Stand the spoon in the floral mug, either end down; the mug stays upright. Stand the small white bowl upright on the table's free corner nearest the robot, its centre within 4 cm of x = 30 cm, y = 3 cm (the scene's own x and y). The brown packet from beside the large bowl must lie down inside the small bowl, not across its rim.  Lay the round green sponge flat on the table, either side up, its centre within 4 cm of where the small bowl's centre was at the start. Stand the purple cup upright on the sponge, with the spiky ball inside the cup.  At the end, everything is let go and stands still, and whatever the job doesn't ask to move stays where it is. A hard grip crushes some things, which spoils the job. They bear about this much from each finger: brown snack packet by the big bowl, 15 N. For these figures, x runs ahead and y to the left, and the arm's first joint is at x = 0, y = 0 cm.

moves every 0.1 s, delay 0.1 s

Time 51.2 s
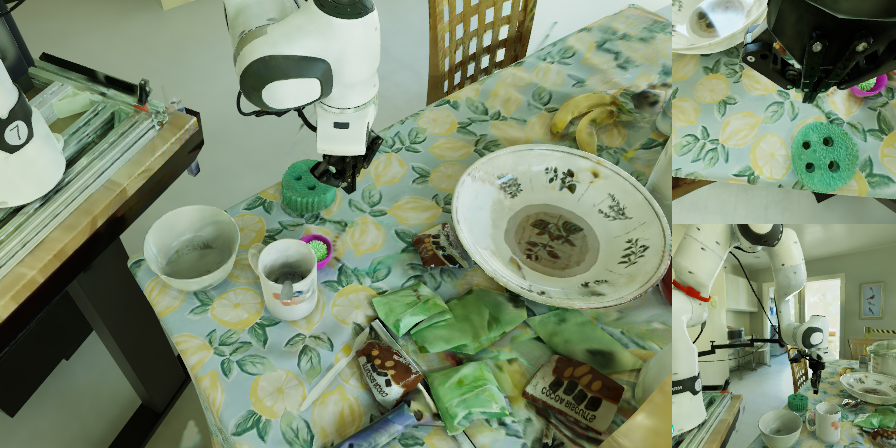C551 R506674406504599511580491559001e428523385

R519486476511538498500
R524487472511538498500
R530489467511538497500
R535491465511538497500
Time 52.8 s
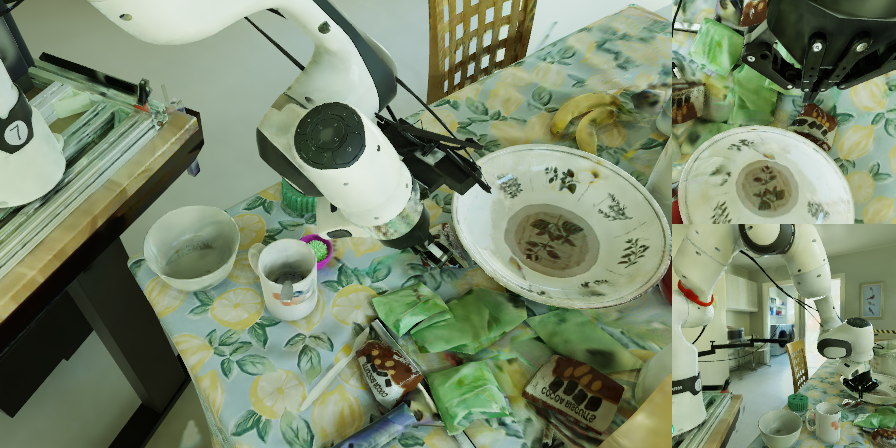C551 R535670370541588524561493421001e429535366

R517518495509529499500
R517522498506520499500
R515517498503512499500
R513512498501508499500
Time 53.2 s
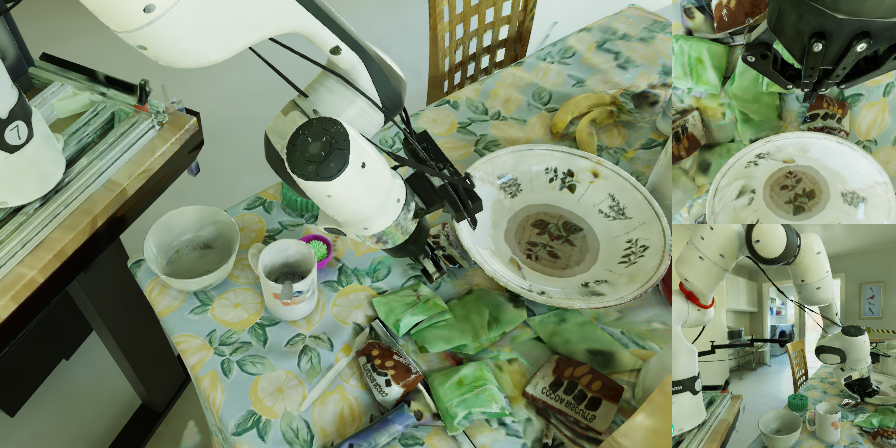C551 R537675369547586521539501408001e431540364

R510506498500506499500
R508502497500505499500
R507500497499504499500
R506500498499504499500
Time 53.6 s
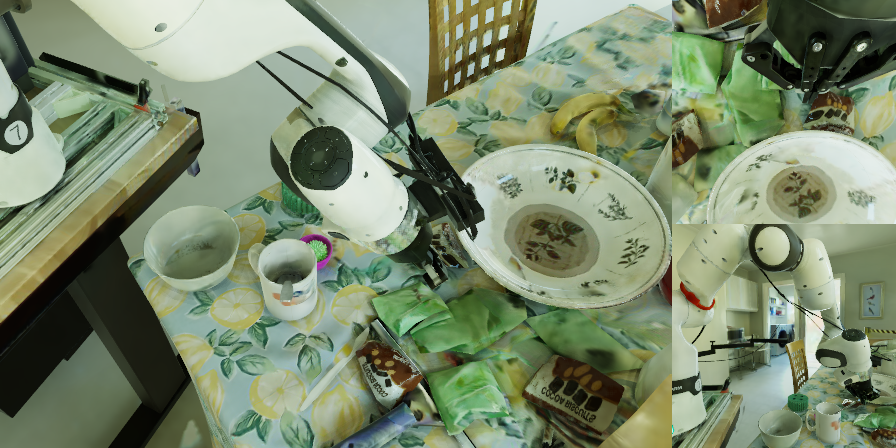C551 R539677369548585521537502407001e433543363

R505501499499503499500
R503502500
R501502500
hold
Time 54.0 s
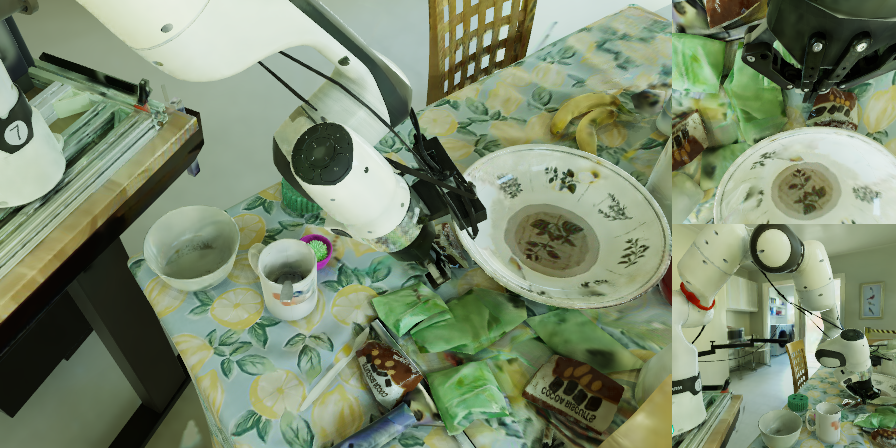C551 R540677369550585519534501406001e433544364

hold
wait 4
R505508500
R510517502500501500500
R514523503
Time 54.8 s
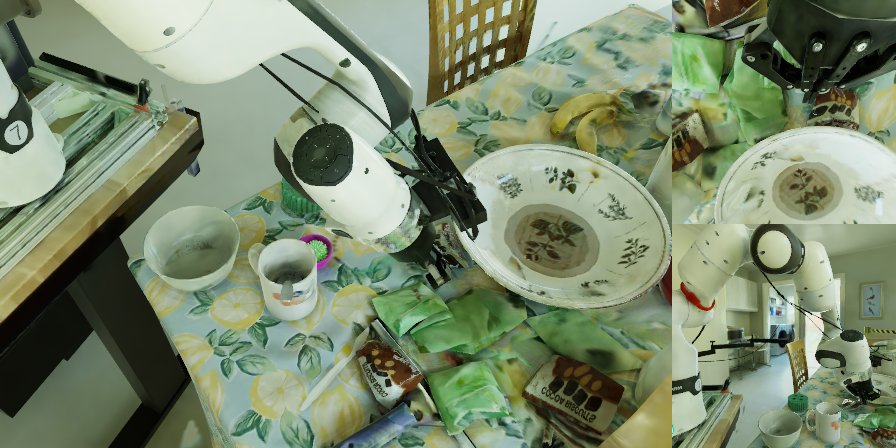C551 R541678369550585519533501406001e434545364

R516527504
R517527504
R517525503
R513517500
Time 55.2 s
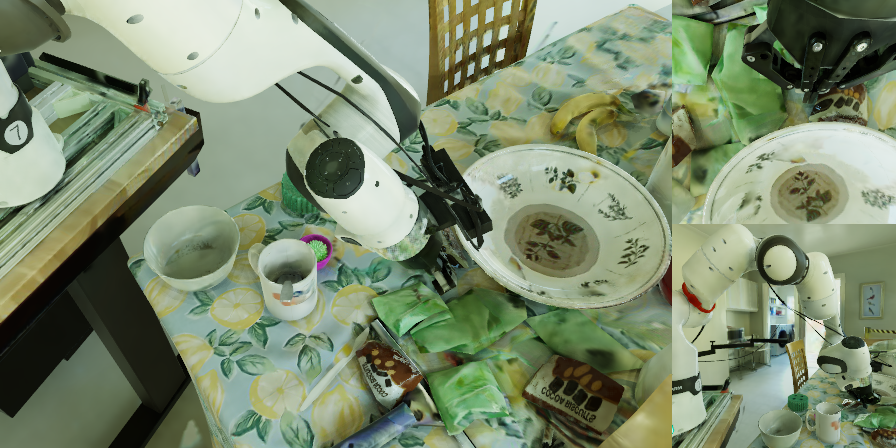C551 R544684371550585519533502406001e437550364

R509510498
R504504502
R500500507
R498500513
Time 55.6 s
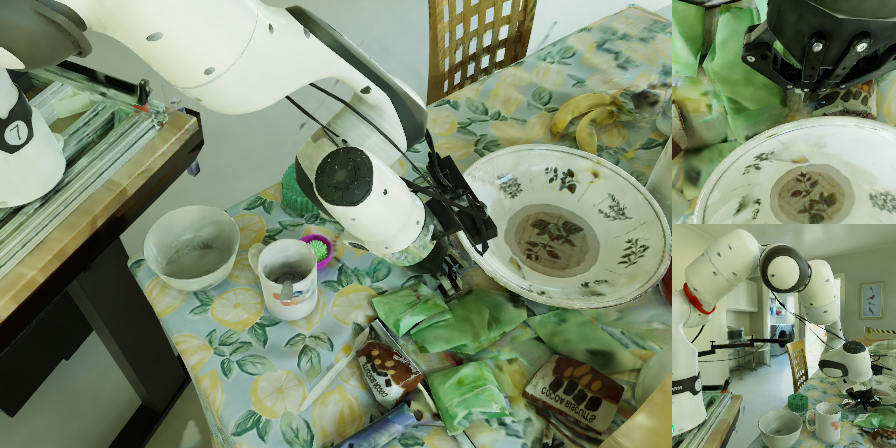C551 R546687371550584519532502405001e440554365

R496500518
R493500524500498501500
R490499529500497501500
R488499532500495501500
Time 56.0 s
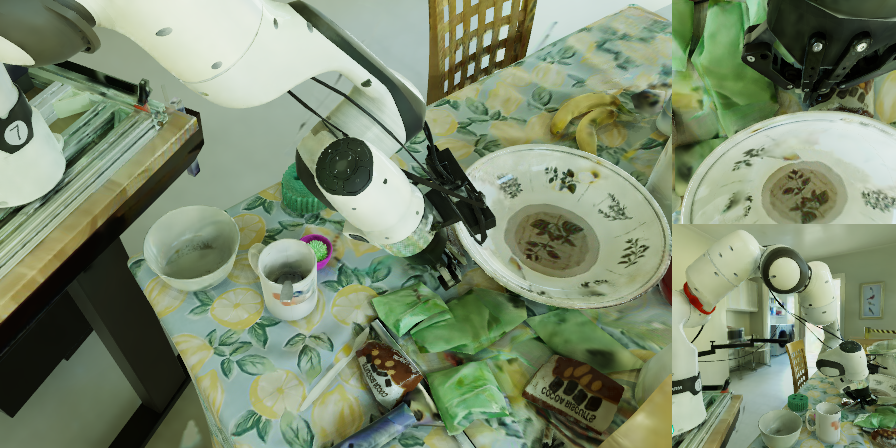C551 R546688376550585519533501406001e441554367

R487498534500494501500
R486498534499492501500
R486497534499491500500
R485496534498489500500
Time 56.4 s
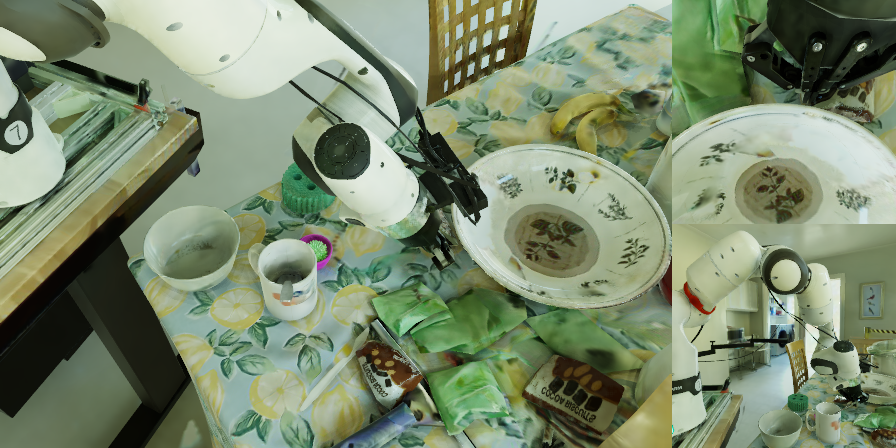C551 R544688385549585522537503407001e441554368

R485496534498487500500
R484496534498485500500
R484496533498484500500
R483496532498483500500
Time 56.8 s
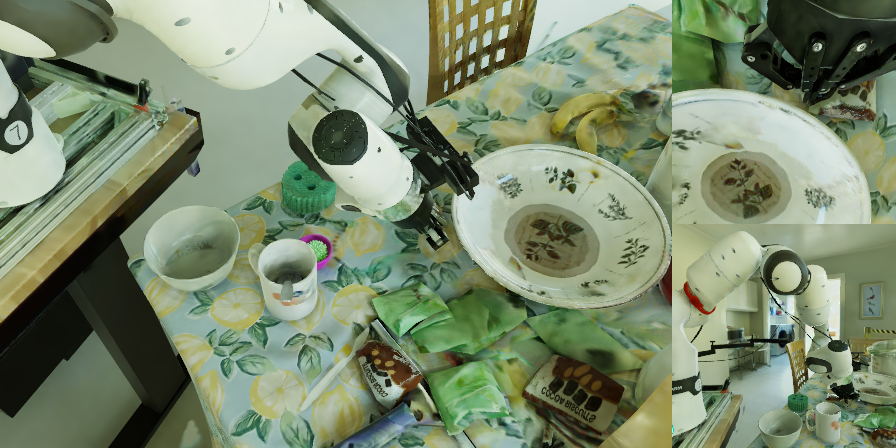C551 R542688395547584527546503411001e442553369

R483496531498483500500
R485496523499487501500
R487496514499490501500
R489496508499493501500
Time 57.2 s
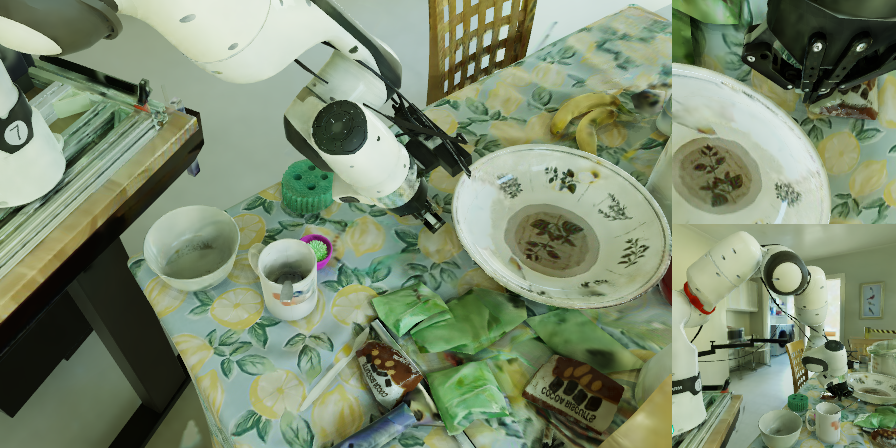C551 R541688402545584530555501416001e442553370

R490496505499494501500
R490496504500495501500
R490496504500495501500
R491496503500496501500
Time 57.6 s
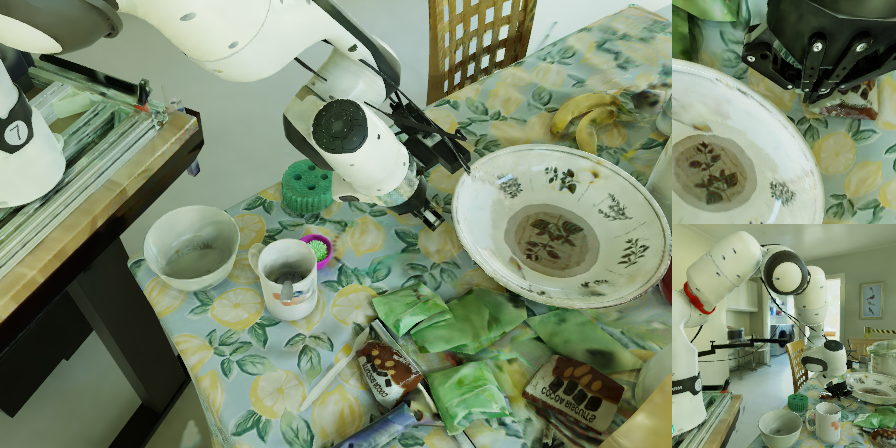C551 R540688403544584531556501417001e442553370

R493496501500497501500
R496497499
R499498498
R500500498
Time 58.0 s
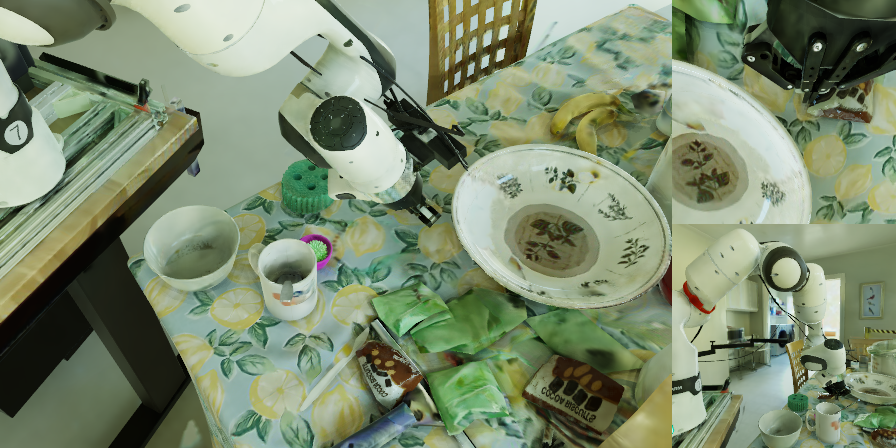C551 R538687405542585533560501420001e441551370

hold
R501502500
R502502500
R502501500
R502501500
R502501500
R502501500
R502501500
R499492495
R495483489
R492474485498495500540
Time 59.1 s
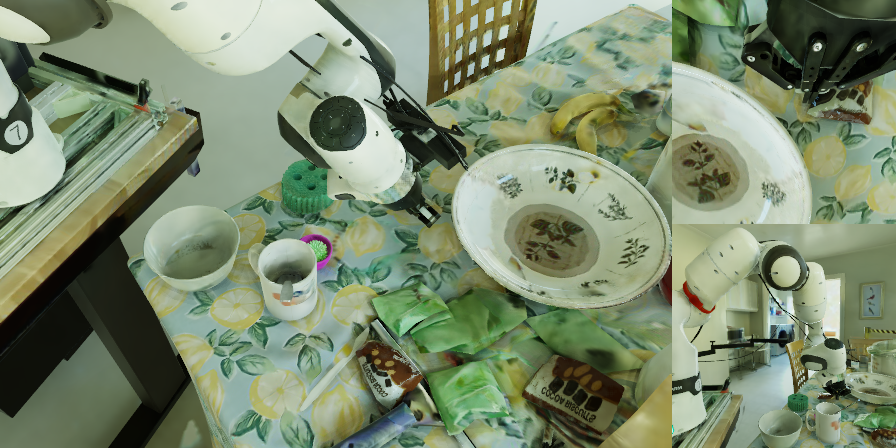C551 R538687404542585533560501420001e440550370

R488467484496490501540
R486467489492481503540
R485469494488474504540
R486474502484470504540
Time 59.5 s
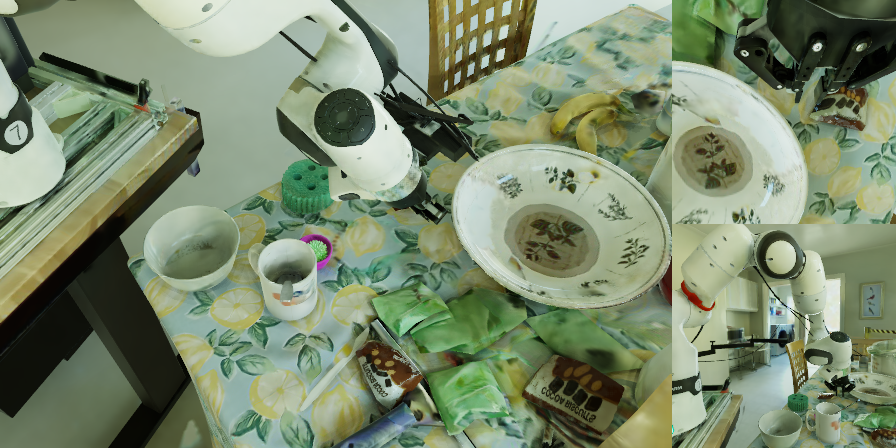C551 R537680400538586535569499428026e438543371

R487477509483468504540
R489481517483467503540
R490484520484466503536
R492488522484466503527
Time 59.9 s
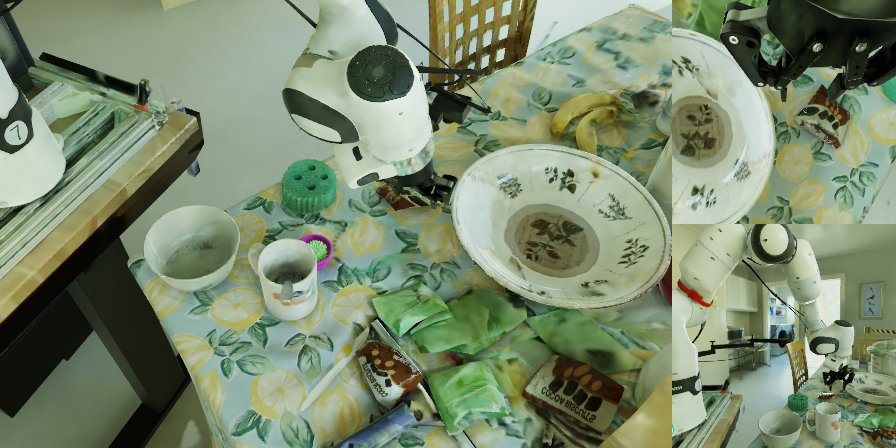C551 R533674403523592531589493455062e437534381

R493491523484467503518
R495495522484467503509
R496499521485466503500
R497504517485466503500
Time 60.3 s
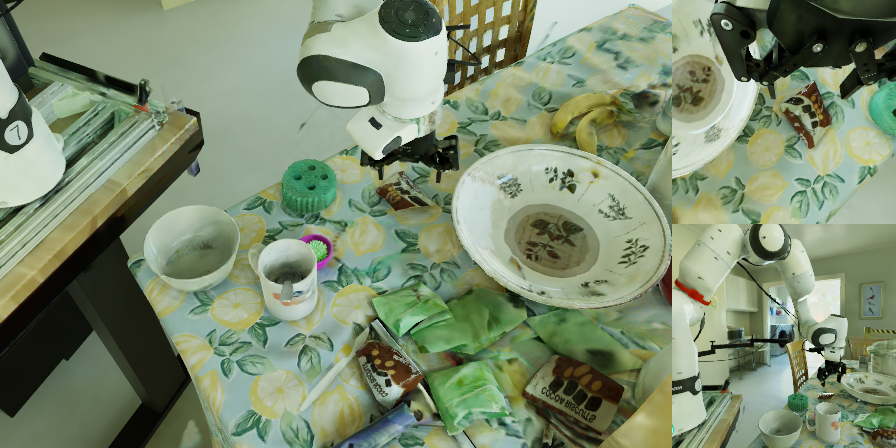C551 R531671409511597523598492485084e437531390

R499507514485466503500
R501512509486466503500
R503517507486467503500
R505523504490475502500
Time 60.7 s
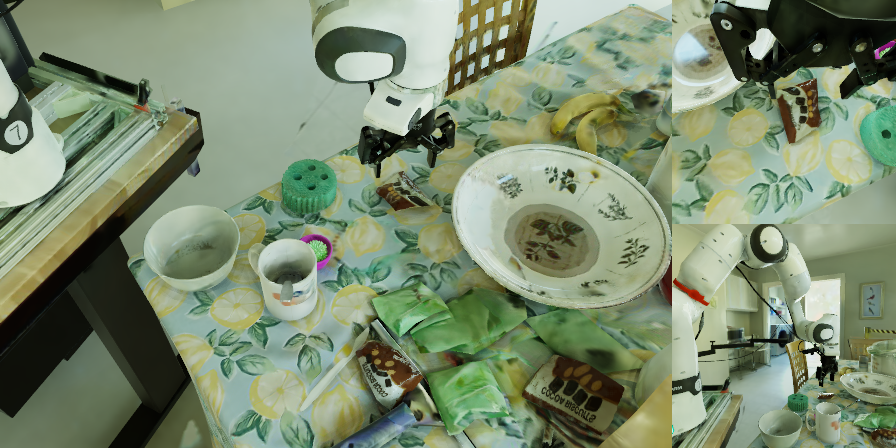C551 R528672414501600508597497525084e439531399

R506528503493482501500
R507524502497490500500
R508517502499494500500
R509510502500497499500
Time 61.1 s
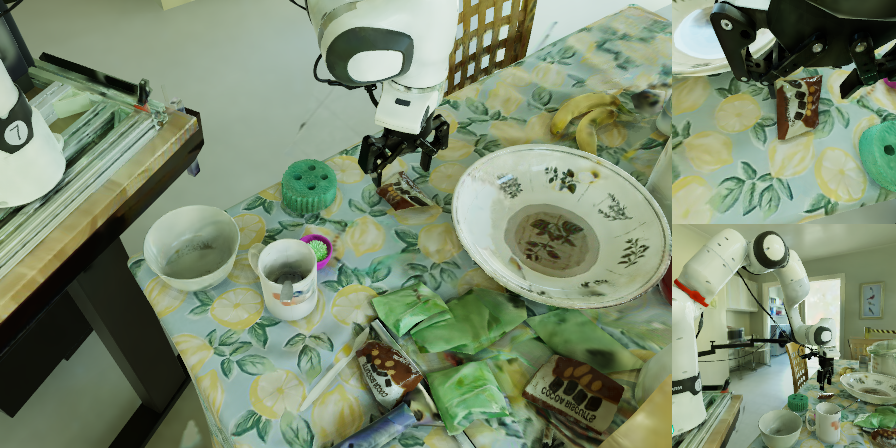C551 R528677414498600500591501540084e441534402

R509506503
R508504504
R507504505
R506505504
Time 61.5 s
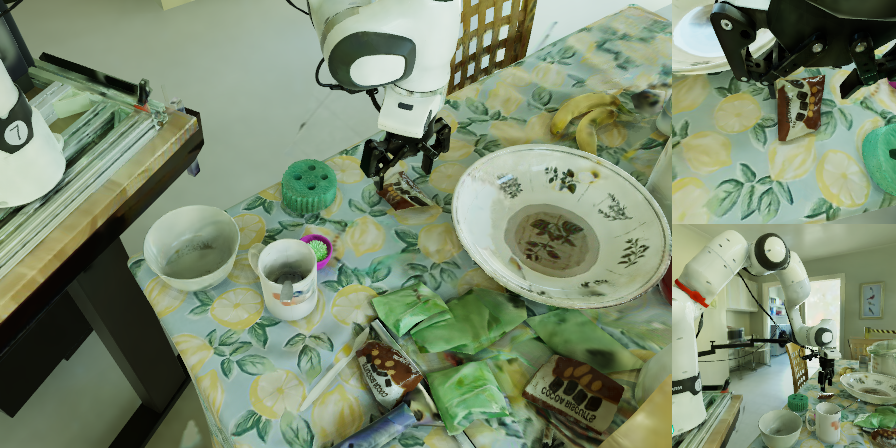C551 R529679414498600500591502542084e442535402

R504504503
R503503502
R502501501
hold
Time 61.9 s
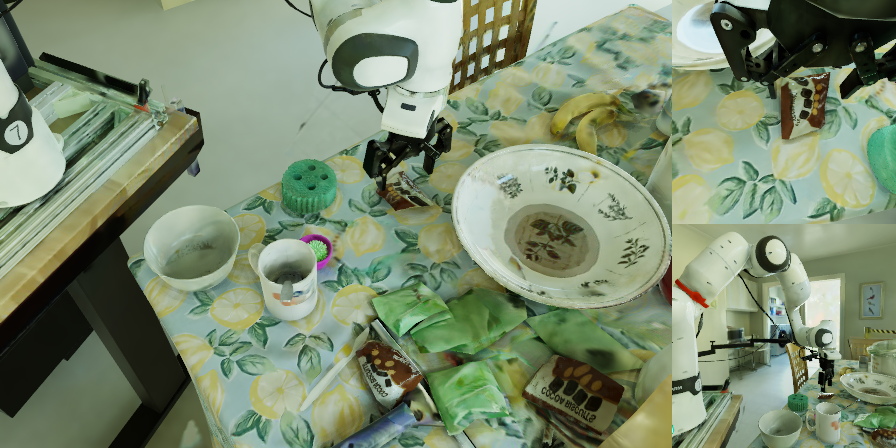C551 R530680415498600500590501543084e443537402

hold
hold
hold
hold
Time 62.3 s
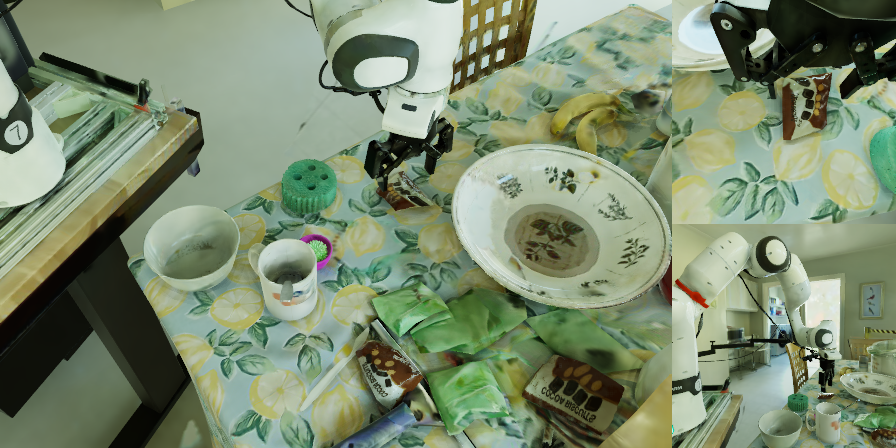C551 R530680415499600500590501543084e443537403

hold
R497505500500504500500
R496511500500507500500
R496518501500507500500
R496523502500506500500
R497524503501505501500
R498522503501504501500
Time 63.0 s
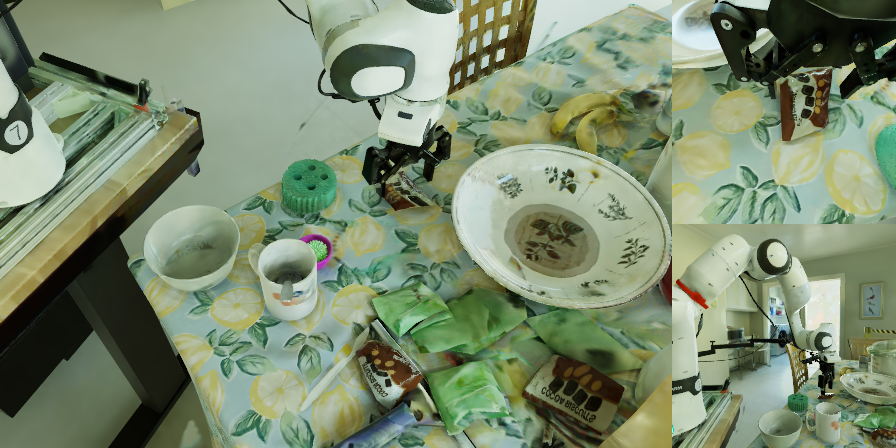C551 R530683414500600499591501540084e444539403

R501520502501504500500
R503518502500504500500
R503513502500503500500
R503508503500503500500
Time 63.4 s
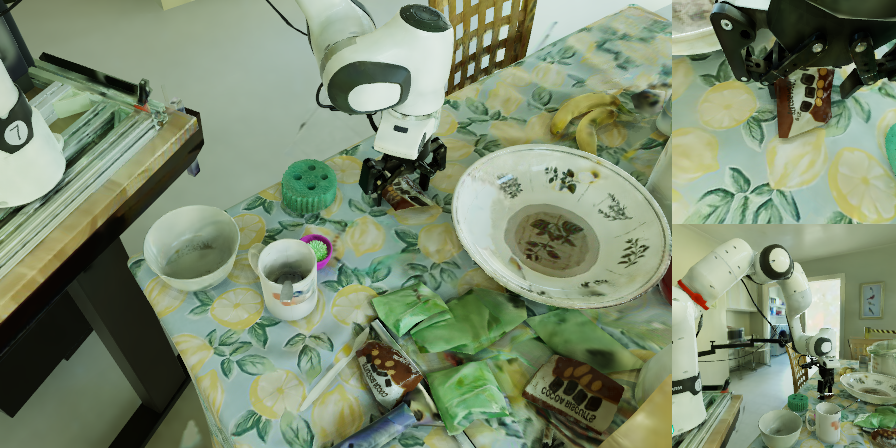C551 R529689414499600500592501540084e446542403

R502504503500503500500
R502502503501503500500
R502501502501504500500
R502501502501504500500
R501502502500503500500
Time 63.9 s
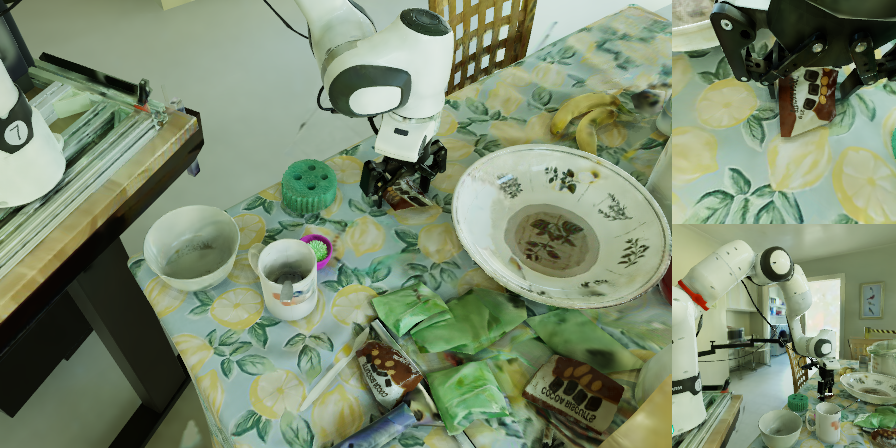C551 R529691415499600500592501539084e447544404

R500502502
R500501502
hold
hold
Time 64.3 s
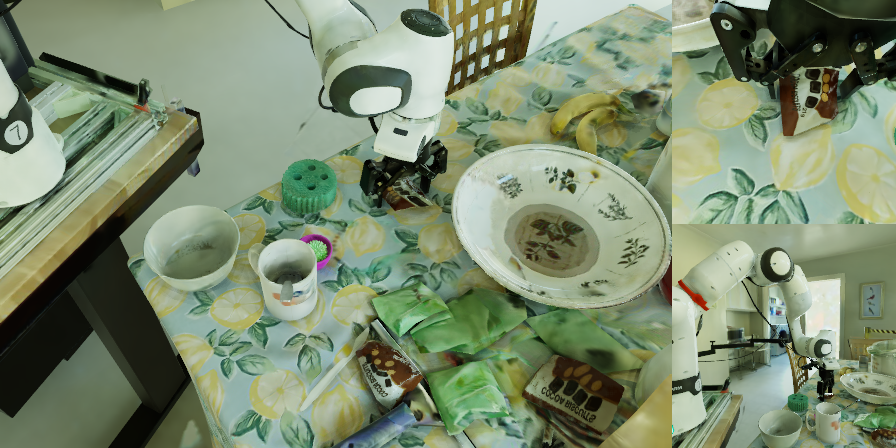C551 R529691415499600500593501537084e447544404

hold
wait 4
R499500500500500500490
R499500500500500500490
R499500500500500500492
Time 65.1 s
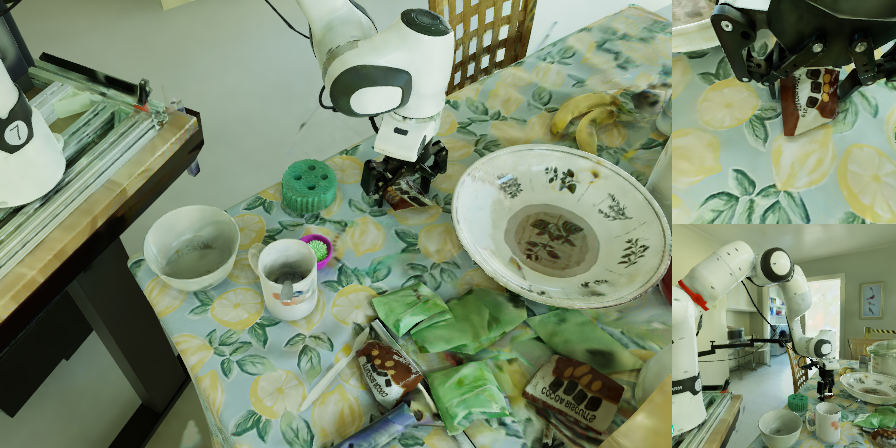C551 R529691415499600500593501537082e447544404

R499501499
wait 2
R499491500
R499481500
R491467496502497501500
R483455493503494503500
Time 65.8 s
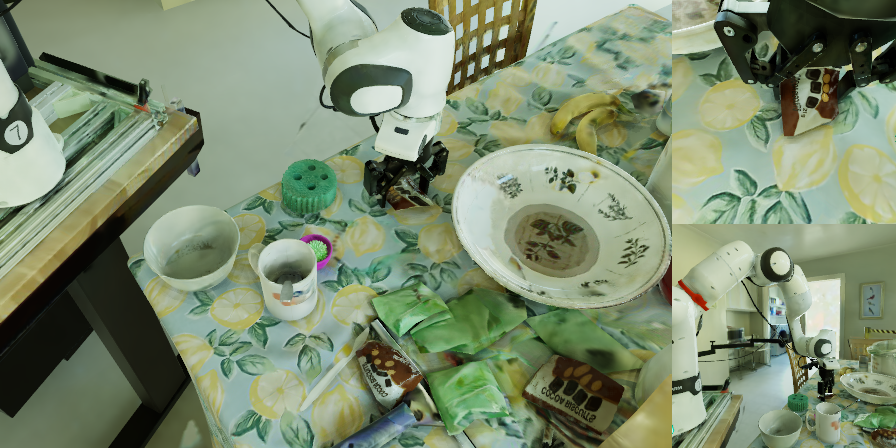C551 R530690415500600500593500537074e447543404

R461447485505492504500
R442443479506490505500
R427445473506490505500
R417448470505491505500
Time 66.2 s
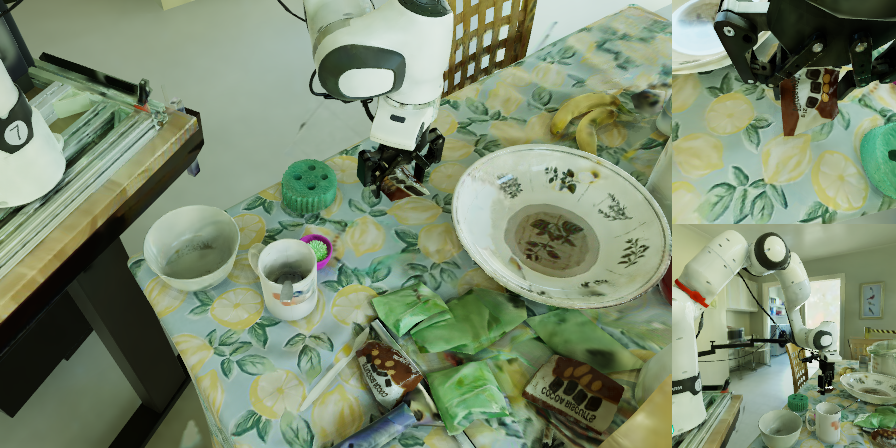C551 R524680411498600503591500541074e440534401

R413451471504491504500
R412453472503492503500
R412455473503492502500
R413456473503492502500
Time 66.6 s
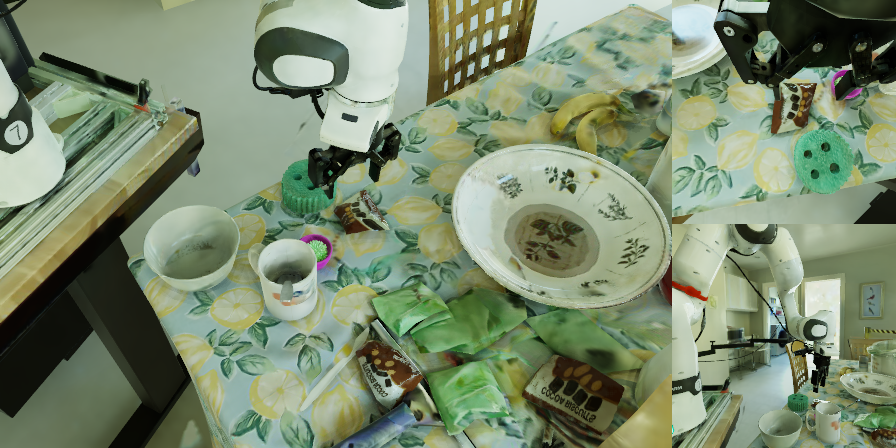C551 R506670402494600507589502546074e428520396

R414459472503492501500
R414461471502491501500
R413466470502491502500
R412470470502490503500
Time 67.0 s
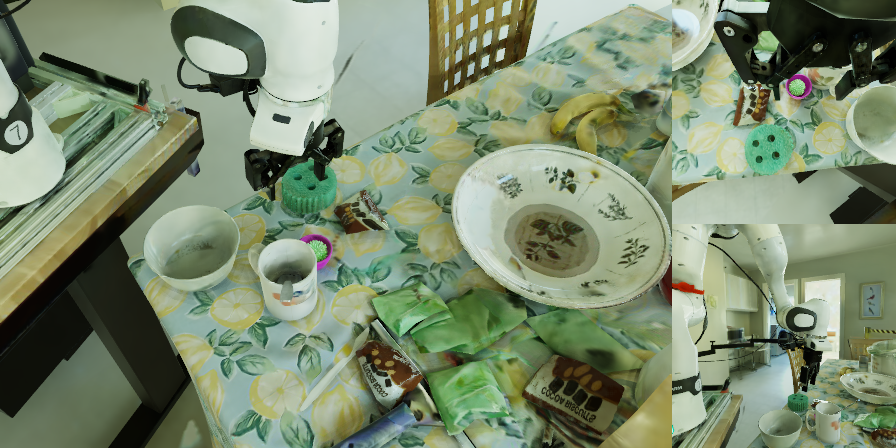C551 R482659392492599511586501551074e409508397

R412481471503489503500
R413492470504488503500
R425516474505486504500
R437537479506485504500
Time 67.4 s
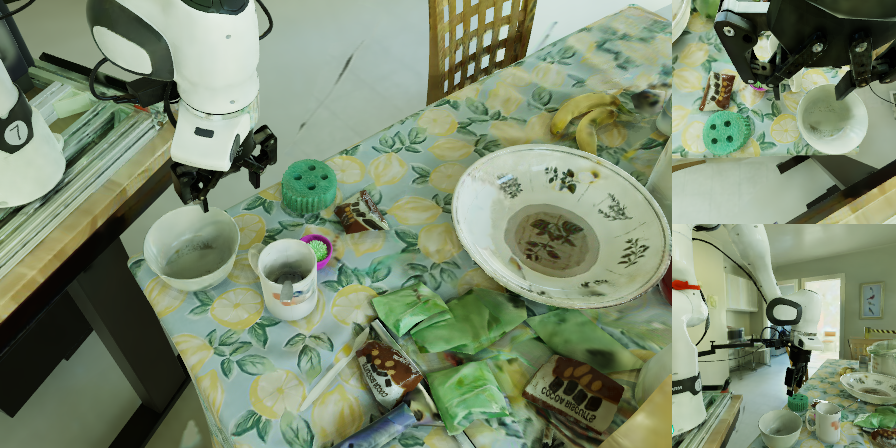C551 R459656384488598514581502558074e396502400

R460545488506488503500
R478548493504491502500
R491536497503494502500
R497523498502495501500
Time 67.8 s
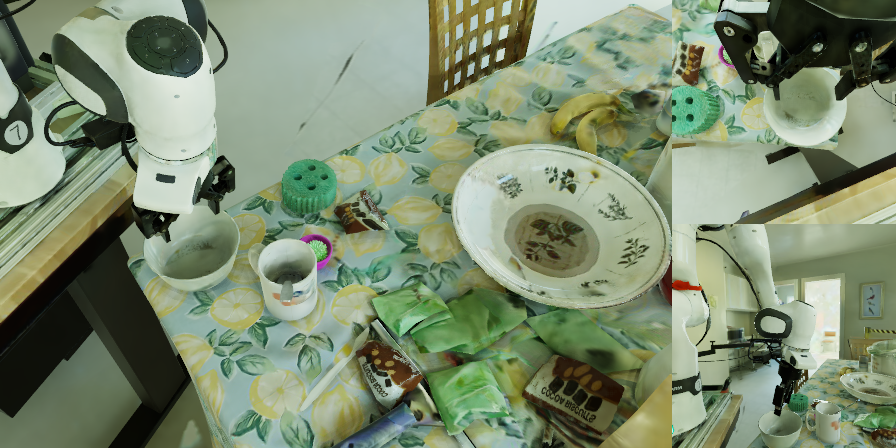C551 R447665380484597517576501565074e398503396

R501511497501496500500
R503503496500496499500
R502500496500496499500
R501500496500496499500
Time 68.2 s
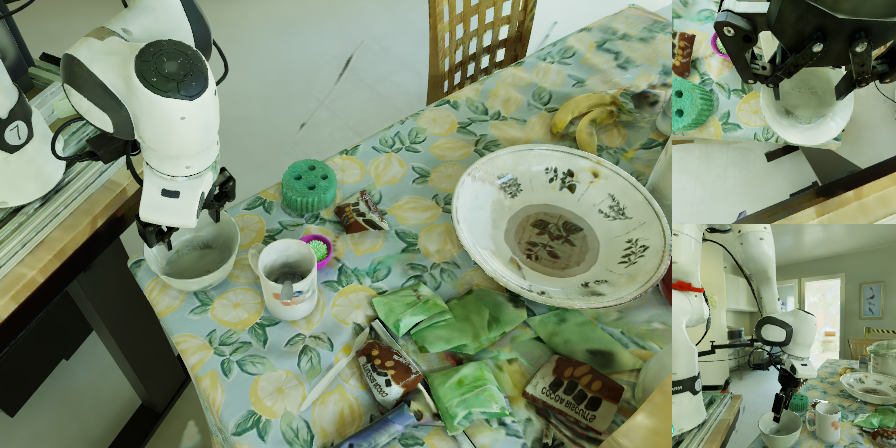C551 R446670380483597518575501566074e404506392

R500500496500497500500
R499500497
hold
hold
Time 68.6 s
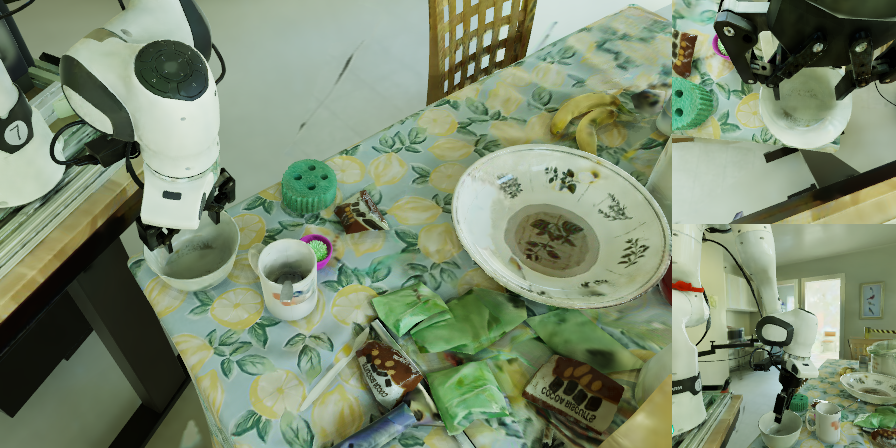C551 R446670379483597517574501567074e404506392

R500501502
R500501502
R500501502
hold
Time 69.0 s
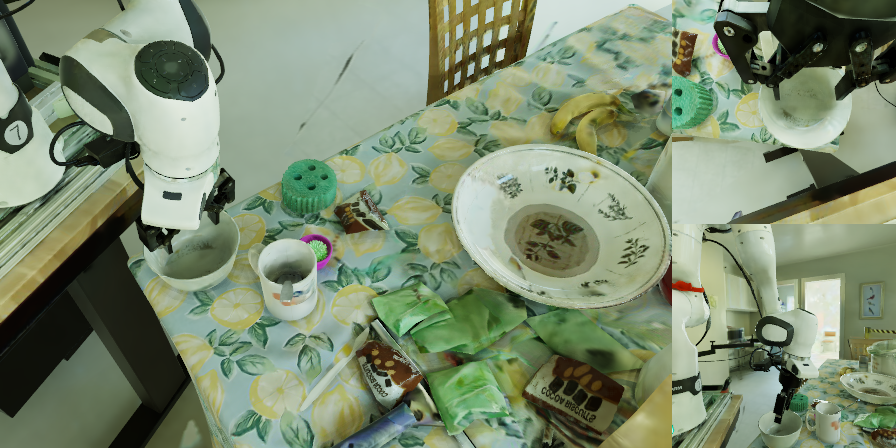C551 R446670379483597517573501568074e404506392

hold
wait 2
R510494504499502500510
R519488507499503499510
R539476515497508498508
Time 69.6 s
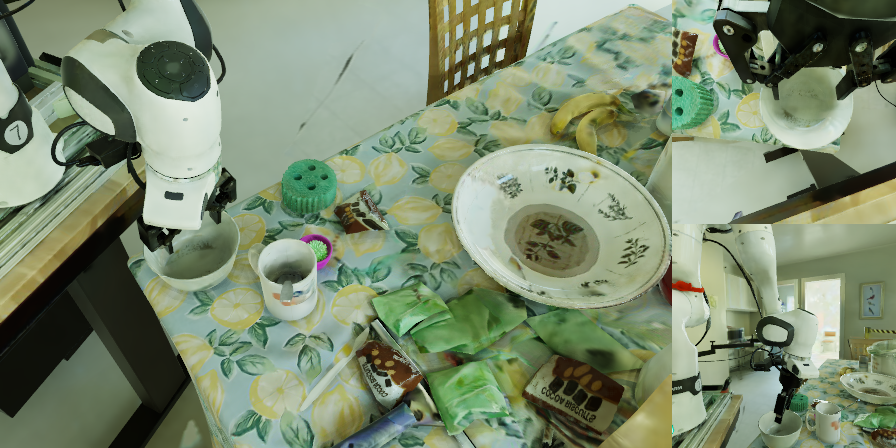C551 R447670379483597517573501568080e404506392

R555465522495512497500
R570464530493515497500
R578467535493516496500
R581482536493516497500
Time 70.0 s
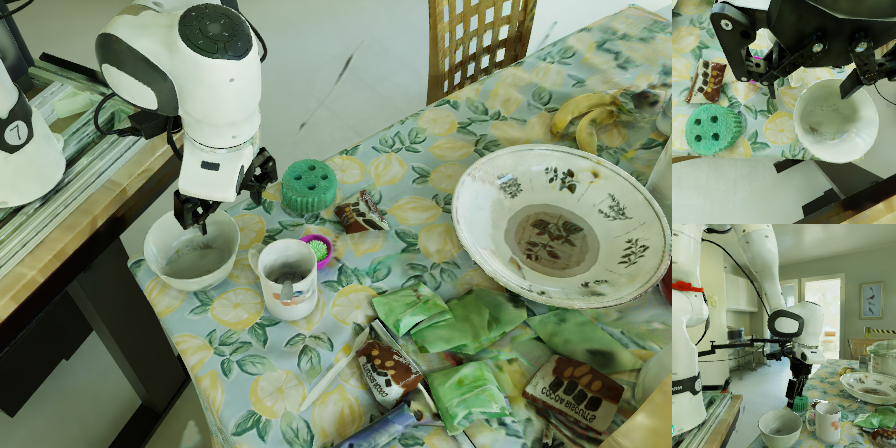C551 R464663384489598514580501560084e405506395

R581496535493516497500
R581515533494515498500
R581529531495514499500
R579544527495516498500
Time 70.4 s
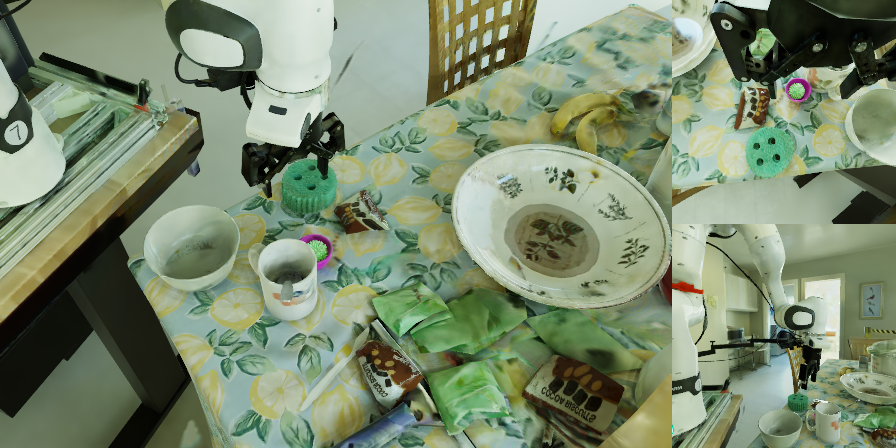C551 R485658393495600508587501549084e409508397

R577553523493517497500
R557555515494515497500
R537553509494511498500
R521536503496507498500
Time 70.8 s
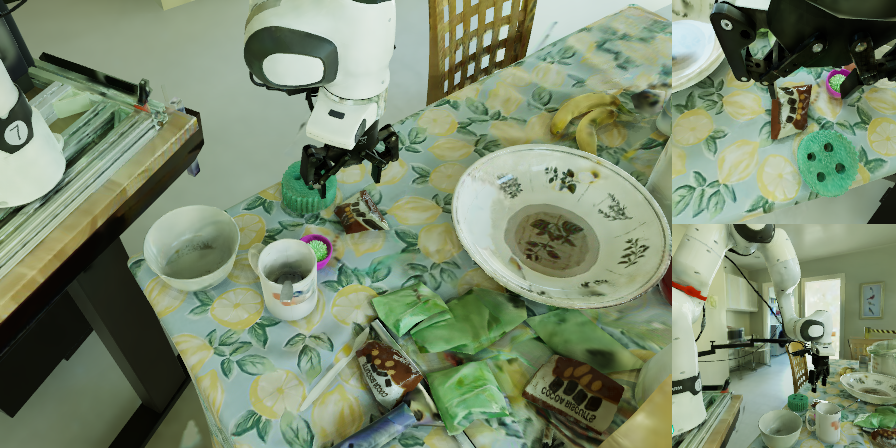C551 R507672402498600503594501535084e428520398

R512519498497504498500
R509505497498503498500
R507497498498502498500
R505495499498501499500
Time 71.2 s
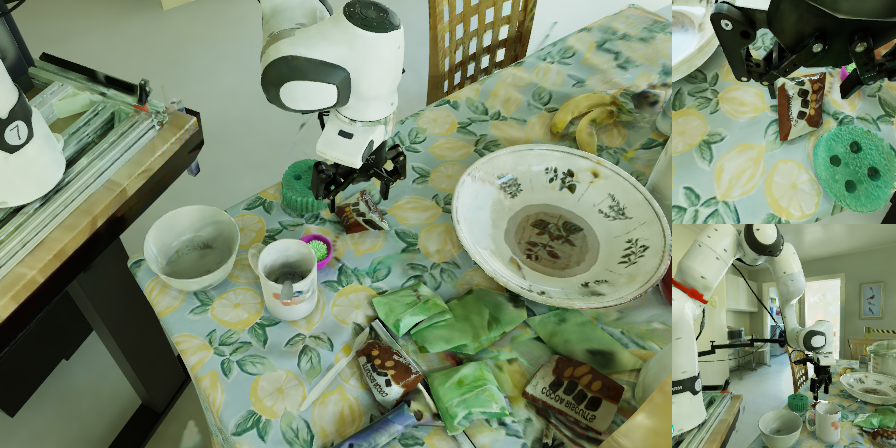C551 R510680402498600502595501531084e435527399

R503496500
R502496501
R500497501
R499497500
